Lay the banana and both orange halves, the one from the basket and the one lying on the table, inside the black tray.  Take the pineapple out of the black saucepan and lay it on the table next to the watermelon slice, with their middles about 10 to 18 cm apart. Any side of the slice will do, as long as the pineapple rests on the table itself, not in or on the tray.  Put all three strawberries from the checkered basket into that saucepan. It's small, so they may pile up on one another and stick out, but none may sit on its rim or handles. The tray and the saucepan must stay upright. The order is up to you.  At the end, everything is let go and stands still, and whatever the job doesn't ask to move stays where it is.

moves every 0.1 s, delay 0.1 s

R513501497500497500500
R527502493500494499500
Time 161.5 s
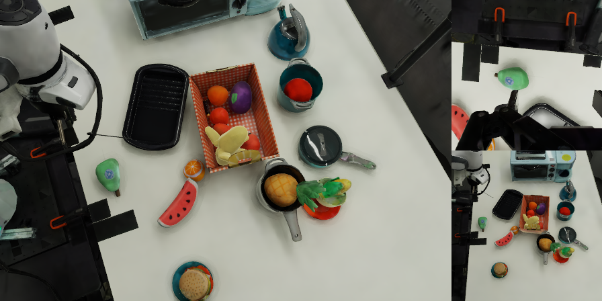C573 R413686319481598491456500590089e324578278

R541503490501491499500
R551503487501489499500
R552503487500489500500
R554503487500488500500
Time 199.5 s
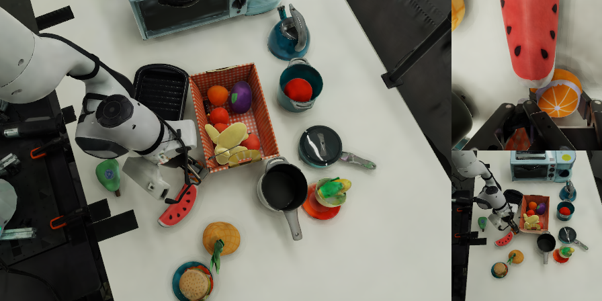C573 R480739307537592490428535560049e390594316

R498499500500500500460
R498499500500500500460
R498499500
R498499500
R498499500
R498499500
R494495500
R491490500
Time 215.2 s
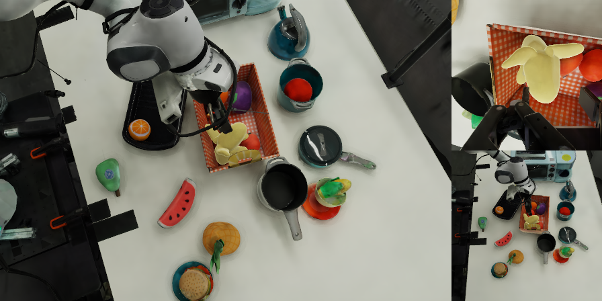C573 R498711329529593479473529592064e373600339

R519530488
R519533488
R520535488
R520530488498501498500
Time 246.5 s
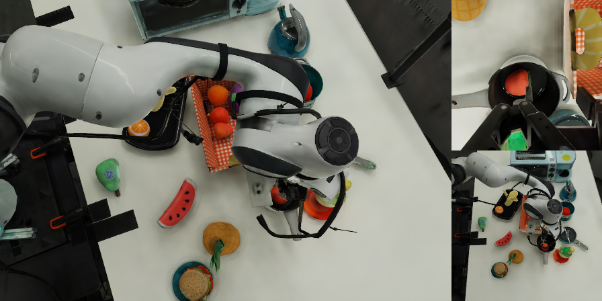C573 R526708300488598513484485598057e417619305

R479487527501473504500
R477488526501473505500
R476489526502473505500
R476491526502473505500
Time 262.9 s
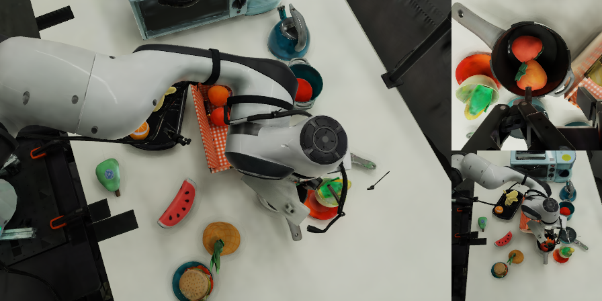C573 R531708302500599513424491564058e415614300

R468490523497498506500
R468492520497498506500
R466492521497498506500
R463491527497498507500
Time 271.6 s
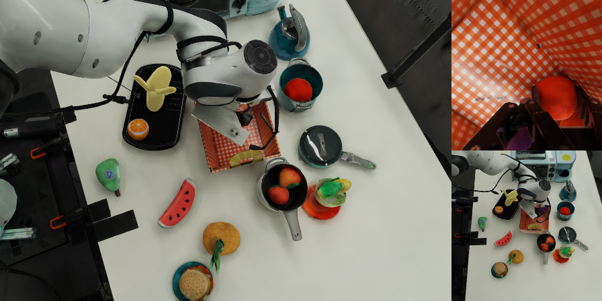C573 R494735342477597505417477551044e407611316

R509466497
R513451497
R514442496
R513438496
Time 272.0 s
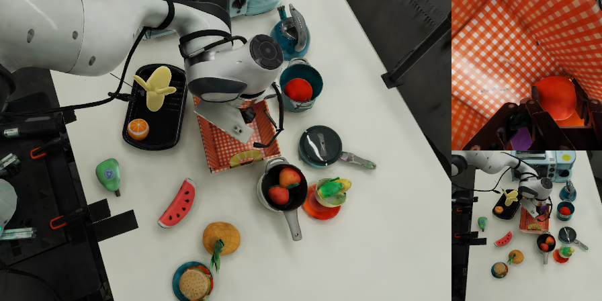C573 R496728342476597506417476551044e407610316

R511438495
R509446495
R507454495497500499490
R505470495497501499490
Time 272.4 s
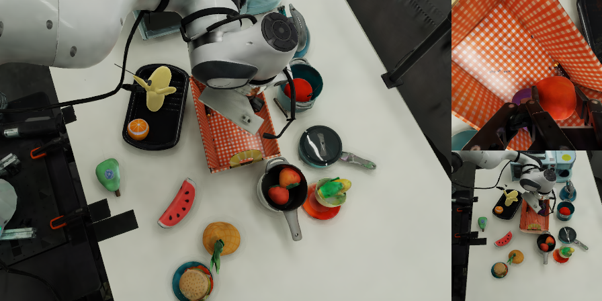C573 R499710343476597508417475549044e404606313

R503484495497501499490
R502493495496501499490
R502496494496501499490
R502497495496501499490
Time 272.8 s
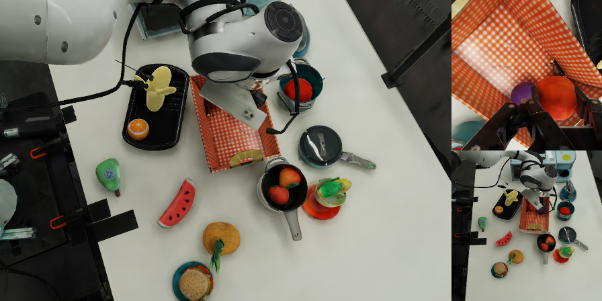C573 R500706343477597508416476549044e404605313

R502497495497502499490
R502496497497501499490
R501496499
R500497500
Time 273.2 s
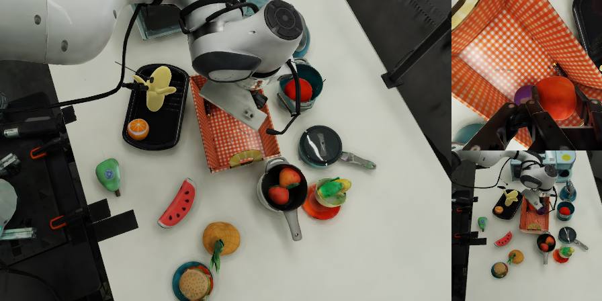C573 R500706341477597506417478551044e404605313

R499498501
R498499501
hold
hold
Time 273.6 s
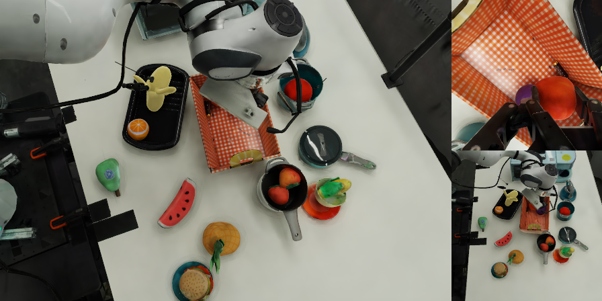C573 R500706341478597505417478551044e404604313

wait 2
R504496492500503500490
R508492484500506499490
R515487472499510498490
R520483463499513497490
R521483462499513497490
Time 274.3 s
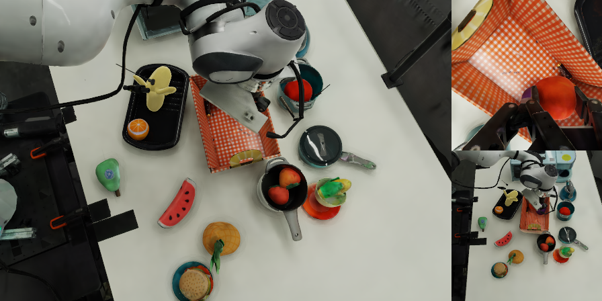C573 R503703335480598505421480557044e404604311

R523485462499513497490
R523488462500513497490
R524490463500514496490
R525494462500514496490
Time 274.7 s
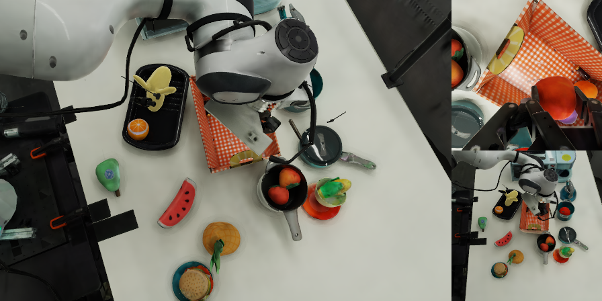C573 R508699324483598505427484567044e404603308

R527497462500515496490
R529499463500515496490
R532506463500515495490
R534513463500515494490
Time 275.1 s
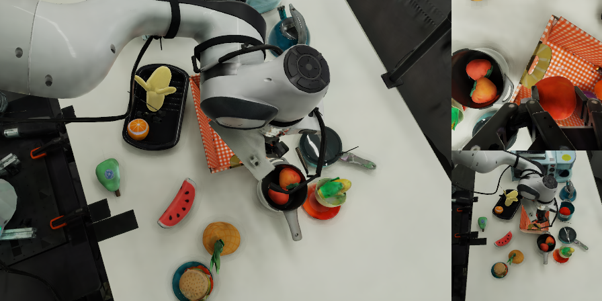C573 R513696311486599505437487577044e405603304

R535518464500514494490
R535526465500514494490
R535530467500514494490
R534532468500514494490
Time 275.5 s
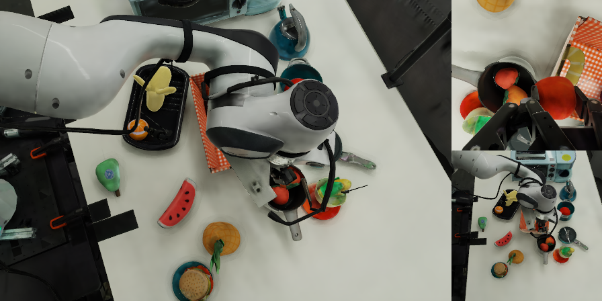C573 R519699299491599505448491585044e408605301

R532537472499514494490
R529539477499514495490
R525536483500512495490
R521534491500508496490
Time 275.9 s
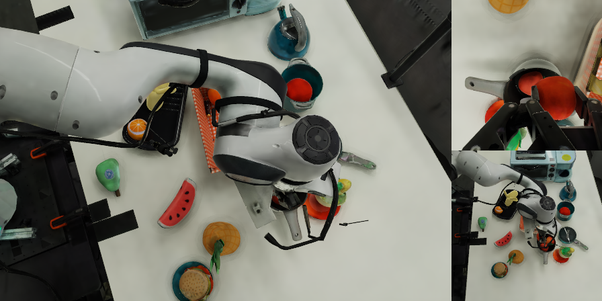C573 R524709289495600504462494592044e412610300

R518529496500505496490
R515525499501503497490
R514522501501502497490
R513518501501502497490
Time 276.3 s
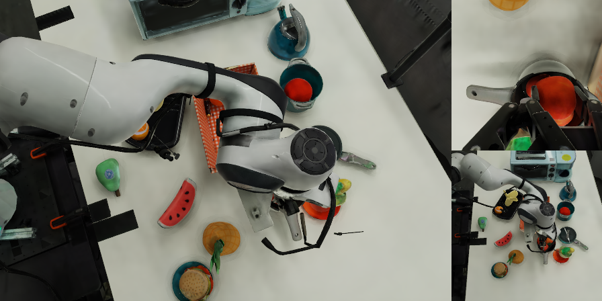C573 R525715288496600504465495593044e414613300

R513516501501501497490
R513516501501501497490e507510497
R512516502501501497490
R512516501501501497490
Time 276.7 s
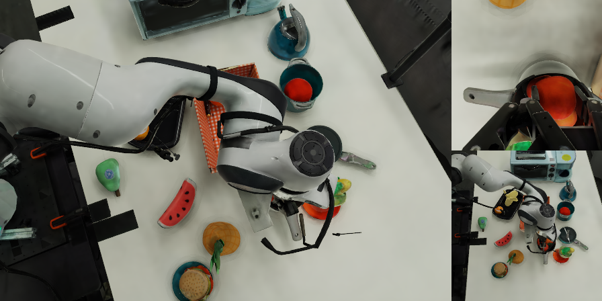C573 R526718289496600504466495594044e415614300

R511515498
R510514497
R510512497500500498517
R509510497500500498517
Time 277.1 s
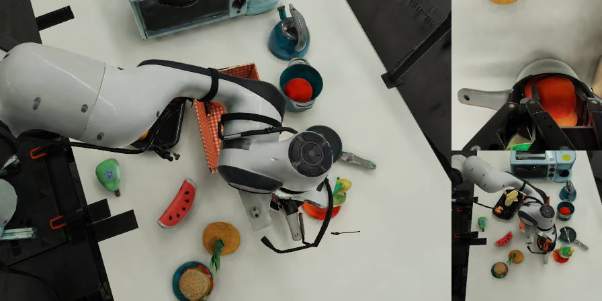C573 R526720290496600504466495594044e415615300

R510508497500500497517
R510508497500500497511
R509508497
R508508497
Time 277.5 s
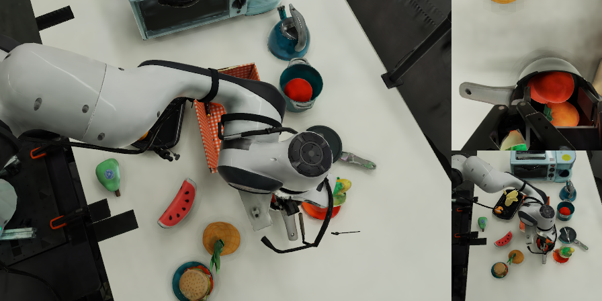C573 R527720289497600504466495594061e415615300

R507508497
R505506498
R504503499
R503500500
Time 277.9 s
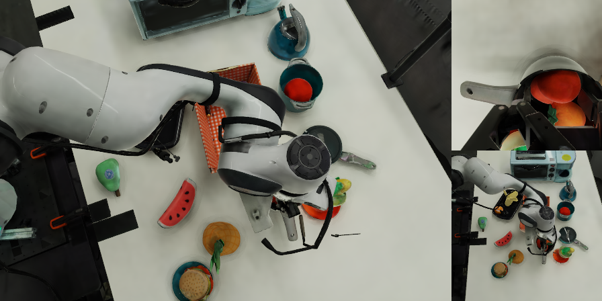C573 R528723289499600504466496594061e416616300

R503498501
R502498501
hold
hold
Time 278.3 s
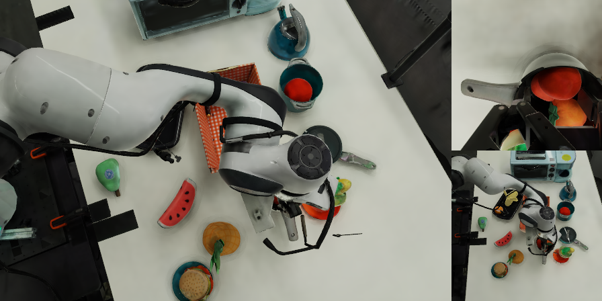C573 R529722288499600504466496594061e416617299

hold
hold
hold
hold
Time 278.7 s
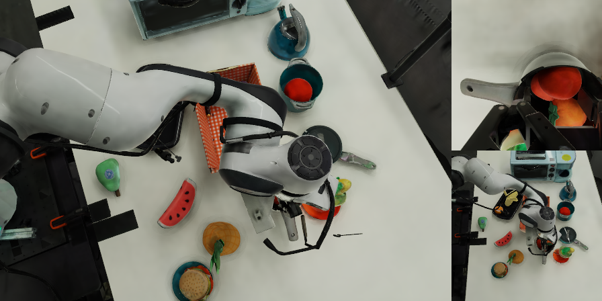C573 R529723289499600504466496594061e416617299

hold
R497488499
R495477498
R490458507506505504500
R485442516511510506500
R477434528515515508500
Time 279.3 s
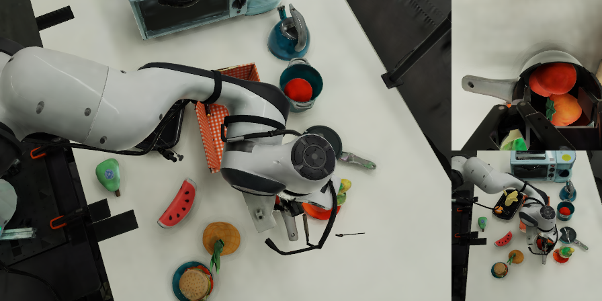C573 R529718290498600507467493594061e416616299

R471432536517518509500
R466446540517518509500
R465460542515517509500
R463473540514515509500
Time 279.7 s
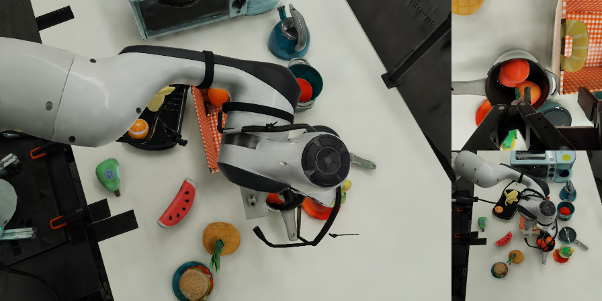C573 R524700300494597524482475595061e412609297

R460487541513515509500
R458495541513515509500
R457500541512515509500
R457506540512515509500
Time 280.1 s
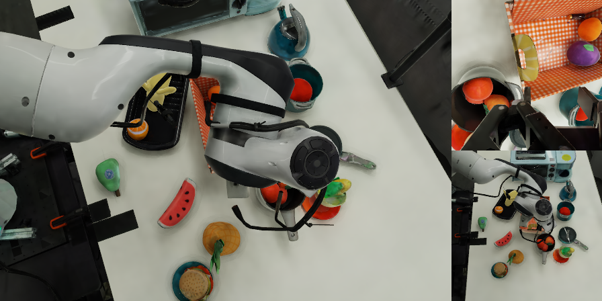C573 R516695314490591541497459591061e407603297

R459511539511515508500
R460516538511515507500
R468512526507512505500
R468514524506512505500
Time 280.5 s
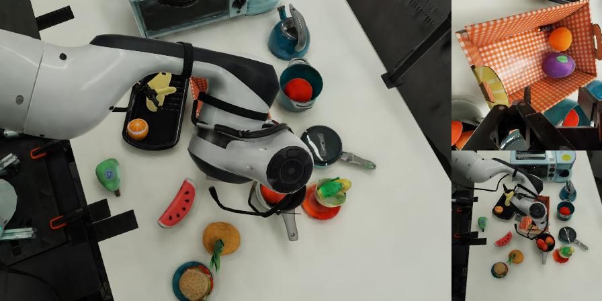C573 R509700325489584554510447584061e404600297

R470513522506512505500
R470514522507512506500
R472514520506511505500
R476510514503509504500
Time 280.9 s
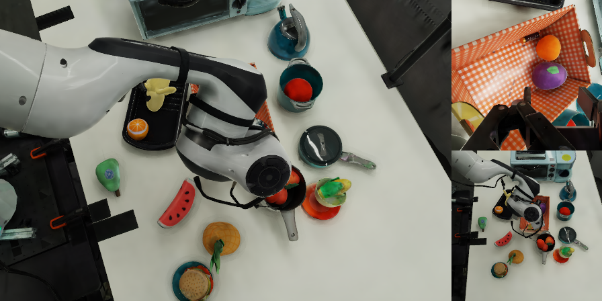C573 R504704332491578561519441578061e403599298

R479508511502507504500
R480505509502506503500
R482505508501506503500
R482505507501506502500
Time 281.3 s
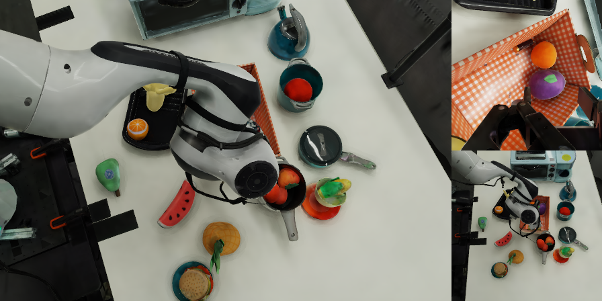C573 R502707335491576565524439575061e402598298

R483505506501506502500
R483505506501505502500
R483505505500505502500
R484504504500504502500
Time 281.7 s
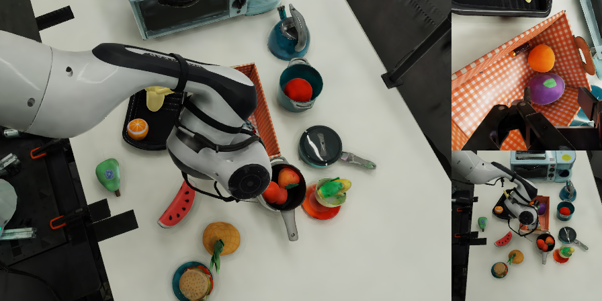C573 R500709338492573567528437572061e402598298

R485502502499503501500
R486500500499503501500
R488499499
R488499499
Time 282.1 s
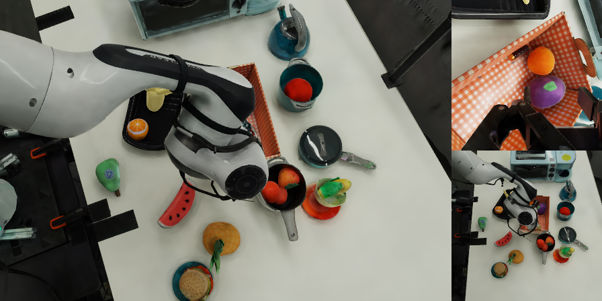C573 R499710339492573568529436571061e402598298

R488499499
R488499499
R489500500
R492501500
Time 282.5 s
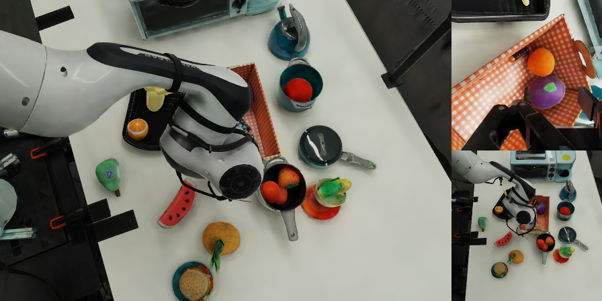C573 R497709338494573568530437571061e400596298

R496502500
R500502500
R502502499
R503502499
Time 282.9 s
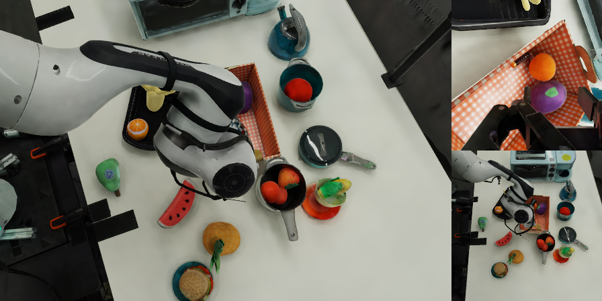C573 R496709338494574567531437571061e399595298

R503502499
R503502499
R503502500
R503502499
R503502499
R503502500
R503501500
R502502500
R502502500
hold
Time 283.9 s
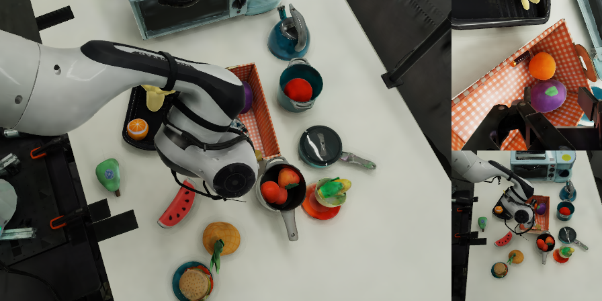C573 R496709338494574567531437571061e399596298

hold
hold
hold
hold
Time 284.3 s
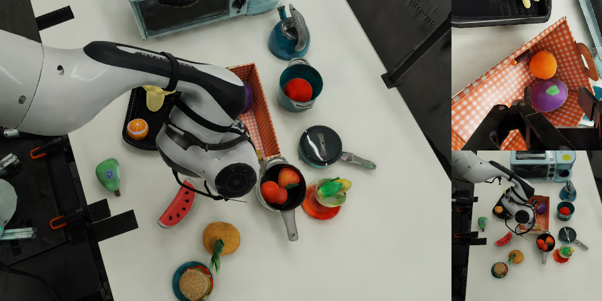C573 R497710338494574567531437572061e400596299

R499499500
R497506507503499501500
R495514514505499502500
R495525523505499502500
R497534529505499501500
R500531526504499500500
R501531527
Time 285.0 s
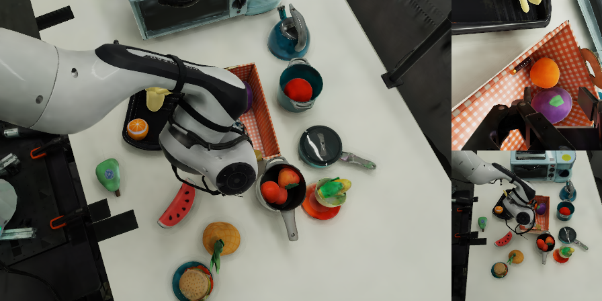C573 R494716344491571570533436570061e403599300

R501530529501499497500
R501528529501500497500
R500526529501500497500
R500524526501500497500
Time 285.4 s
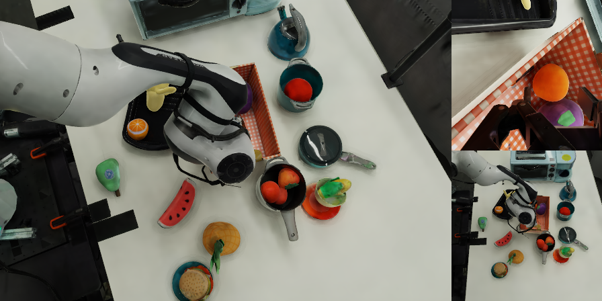C573 R494725352490571570533436569061e406604303

R500522523501500497500
R502516516501500497500
R503512511501500497500
R504506506501500497500
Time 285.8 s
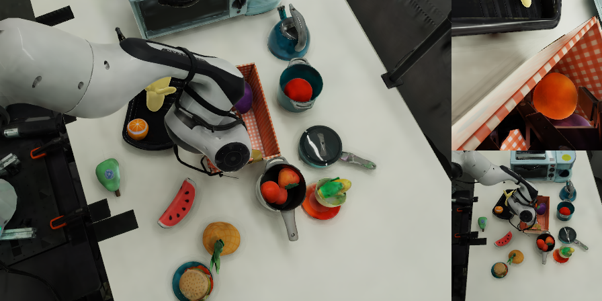C573 R492731358490571570533436569061e408607306

R503503504501500497500
R503502503501500497500
R502501503501500497500
R502501503501501497500
R502502503
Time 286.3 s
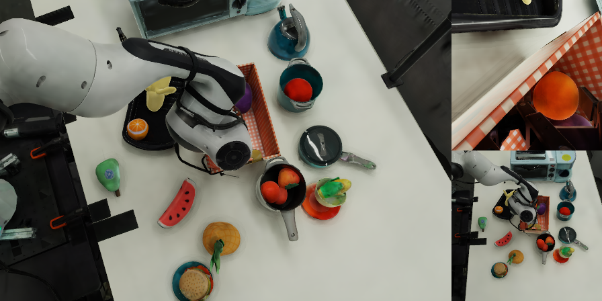C573 R493732359490571570533436569061e409608306

R501502502
hold
hold
R498499499500500500460
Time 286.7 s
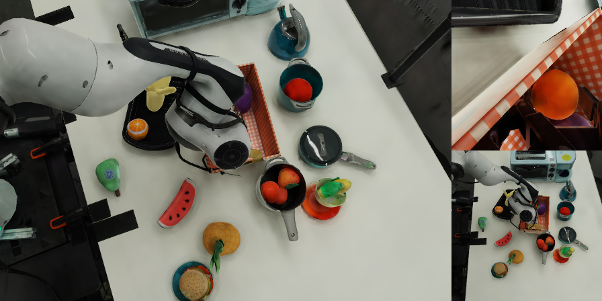C573 R494733359492570571532435569061e409608307

R498499498500500500460
R498498499500500500460
R498498499500500500460
R498498499500500500460
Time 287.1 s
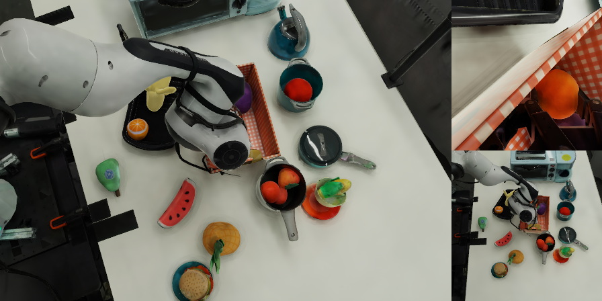C573 R494733359492571570531435569046e409608307

R498498499500500500460
R499498499
R499498499
R499497499
R499497499
R497493498
R496490496
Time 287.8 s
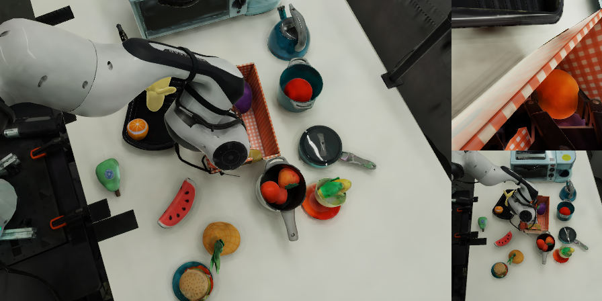C573 R493733359492570571532435569046e409608306

R494479491
R492470487
R490459483
R488452480
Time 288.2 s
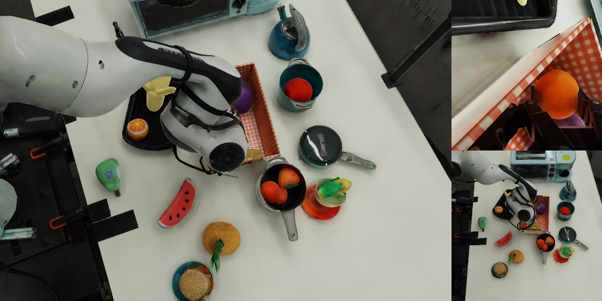C573 R493726357494570571531434568046e405603305

R487447480
R486445481499499503490
R488451485499499504490
R489458488499499504490
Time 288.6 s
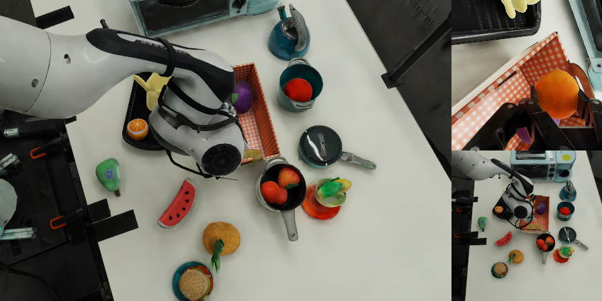C573 R492713352495570571530433568046e399596302

R490474492499499504490
R492488495499499504490
R493498496499499504490
R494502497499499504490
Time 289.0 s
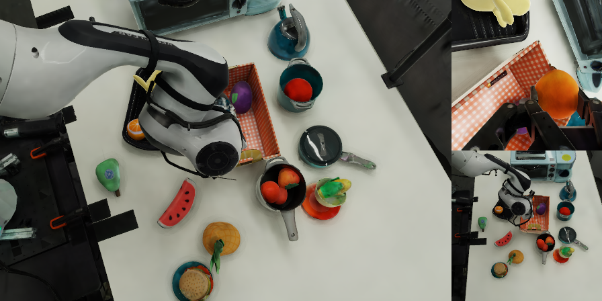C573 R490704351495570572530433568046e394592299

R496502497499499504490
R497500498499499504490
R499499498499499503490
hold
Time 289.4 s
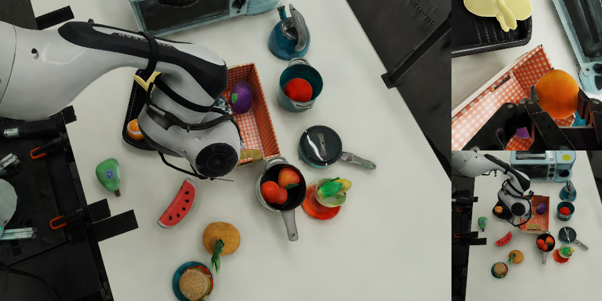C573 R488705350493570571531434568046e394591299

R503499500
R504499502
R503501502
R502502502
